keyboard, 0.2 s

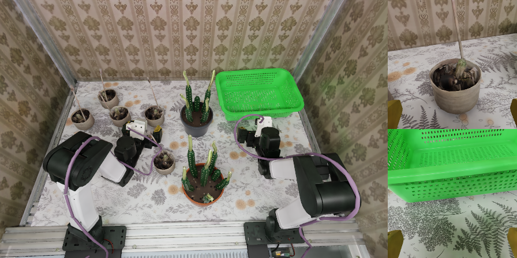R 265 760 482, 0 44 90, 100 2 -1, 93. L -184 748 490, 21 16 97, 98 2 -21, 93. Camera 840, 1 84 54, 100 -2 0

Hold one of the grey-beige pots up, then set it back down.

-
